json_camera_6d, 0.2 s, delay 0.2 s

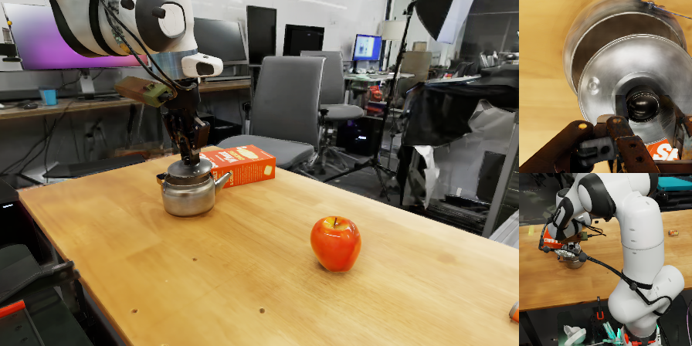R -148 -35 691, 4 89 46, -73 -29 63, 25. Camera 338, 2 -93 -36
{"arm": {"position": [-0.148, -0.035, 0.691], "rotation": [-0.687, 0.356, -0.634, -0.726, -0.288, 0.625], "gripper": 0.025}}

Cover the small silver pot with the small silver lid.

{"arm": {"position": [-0.150, -0.021, 0.694], "rotation": [-0.687, 0.379, -0.621, -0.725, -0.299, 0.620], "gripper": 0.000}}
